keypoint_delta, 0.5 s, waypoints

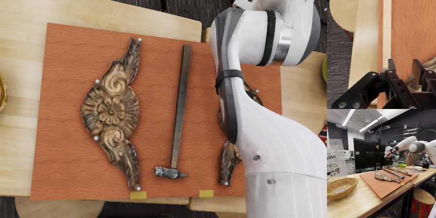R 424 615 270, 37 93 -1, -3 0 -100, 33. Camera 732, 24 96 13, 97 -24 0

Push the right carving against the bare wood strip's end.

R424507456488504504488504495
